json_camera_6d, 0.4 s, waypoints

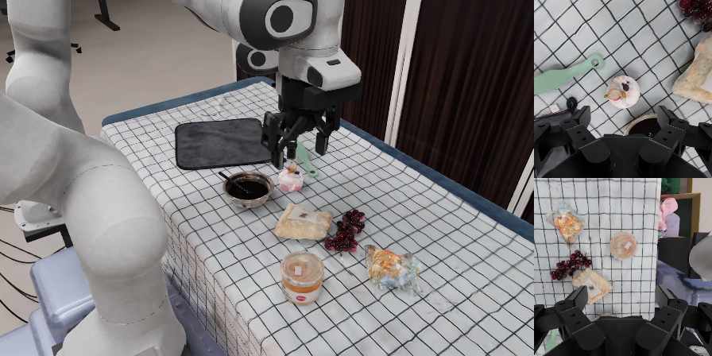R 57 -36 743, -2 83 56, -84 29 -46, 85. L 64 -80 1099, 0 81 58, -8 58 -81, 85. Camera 701, 0 -81 -58
{"right": {"position": [0.057, -0.036, 0.743], "rotation": [0.548, 0.482, -0.684, -0.836, 0.292, -0.464], "gripper": 0.085}, "left": {"position": [0.064, -0.080, 1.099], "rotation": [0.997, 0.049, -0.066, -0.082, 0.582, -0.809], "gripper": 0.085}}

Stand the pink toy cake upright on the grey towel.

{"right": {"position": [0.128, 0.017, 0.776], "rotation": [0.711, 0.436, -0.551, -0.701, 0.390, -0.597], "gripper": 0.085}, "left": {"position": [0.066, -0.066, 1.109], "rotation": [0.953, -0.175, 0.248, 0.303, 0.555, -0.775], "gripper": 0.085}}
